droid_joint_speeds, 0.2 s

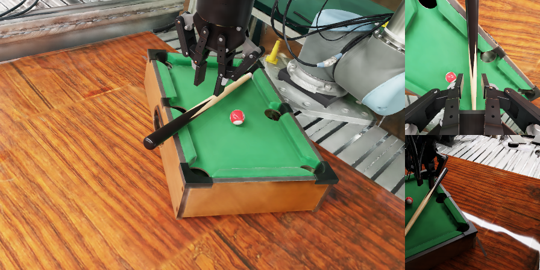R joints -16 -98 108 -92 -93 -26, 389 -14 131, -13 -2 -99, 20 -98 0, 33. Camera 827 298 441, -66 -45 -61, -68 70 21

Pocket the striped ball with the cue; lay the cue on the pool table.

[-0.01, -0.01, 0.03, -0.01, 0.00, -0.04, 0.62]
